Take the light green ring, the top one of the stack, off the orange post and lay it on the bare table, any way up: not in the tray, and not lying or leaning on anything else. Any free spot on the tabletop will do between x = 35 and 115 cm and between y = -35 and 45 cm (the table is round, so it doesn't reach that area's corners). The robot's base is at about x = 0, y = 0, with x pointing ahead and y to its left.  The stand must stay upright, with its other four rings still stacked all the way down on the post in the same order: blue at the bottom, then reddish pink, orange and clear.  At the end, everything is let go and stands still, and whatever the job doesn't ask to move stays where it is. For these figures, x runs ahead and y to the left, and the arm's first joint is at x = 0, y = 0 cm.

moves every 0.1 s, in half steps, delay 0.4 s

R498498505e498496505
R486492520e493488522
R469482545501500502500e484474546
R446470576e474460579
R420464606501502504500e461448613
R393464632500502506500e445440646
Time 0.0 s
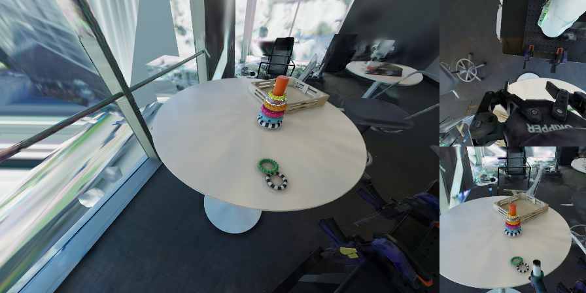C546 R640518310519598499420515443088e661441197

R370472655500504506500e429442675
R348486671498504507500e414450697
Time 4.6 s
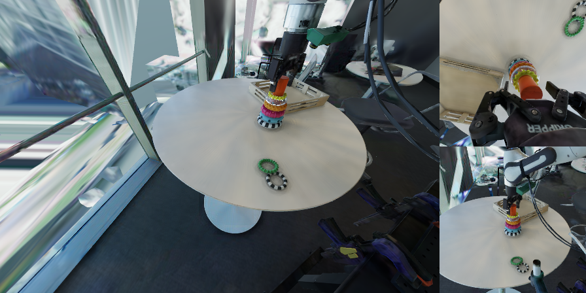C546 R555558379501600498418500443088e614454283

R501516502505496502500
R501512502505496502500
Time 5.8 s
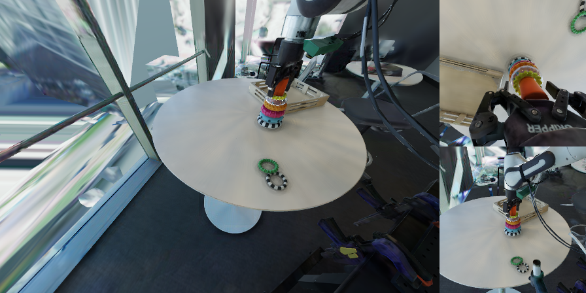C546 R555563380500600500418500442088e613455284

hold
hold
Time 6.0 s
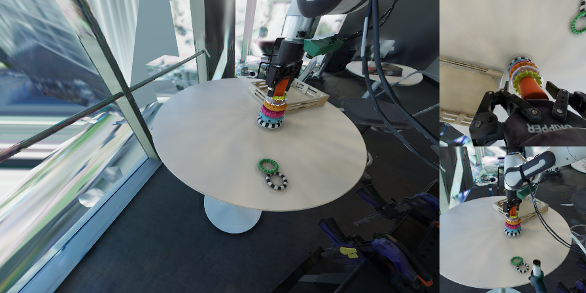C546 R555563380500600500419500442088e613455283

hold
hold
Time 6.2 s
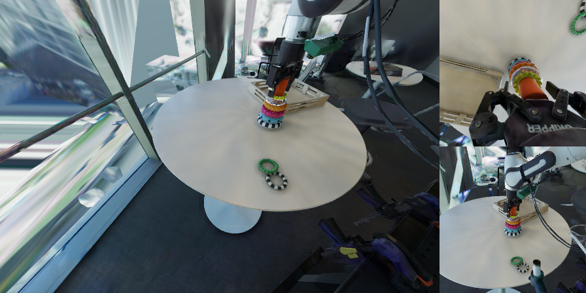C546 R555563379500600500419500442088e614454283

R501498502500500500461
R501498502500500500461
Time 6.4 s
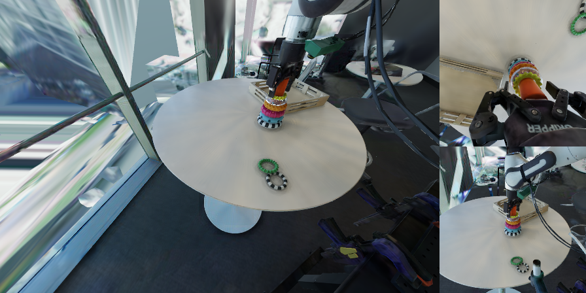C546 R556563379500600500419500442088e614454283

R501498502500500500464
R501498502500500500474
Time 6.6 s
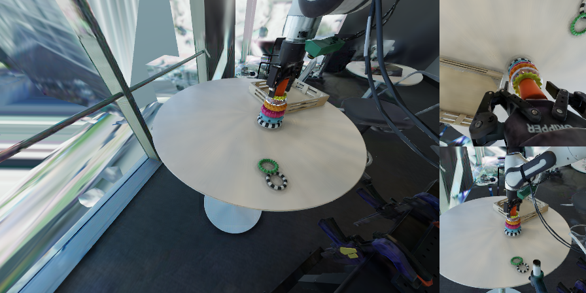C546 R556563379500600500419500442088e614454283

R501498502500500500483
R501500502500500500483
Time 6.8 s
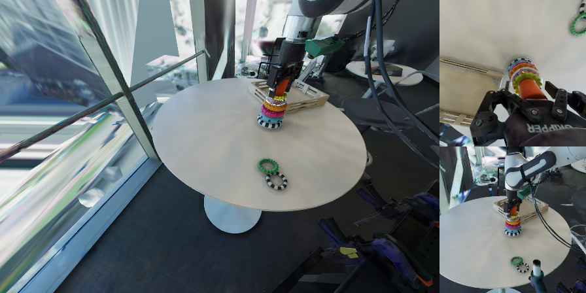C546 R556563379500600500419500442075e614454283

R500500500500500500483
R500490500
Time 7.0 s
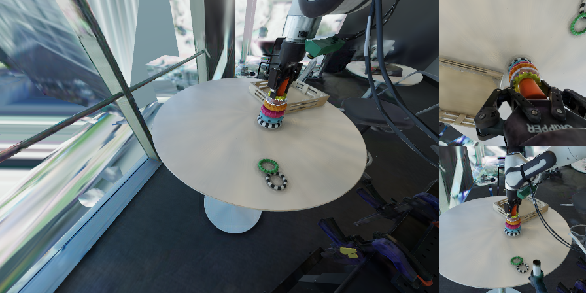C546 R556563379500600500419500442065e614454283

R500480500
R500460500
R500444500
R501432497
R501426496
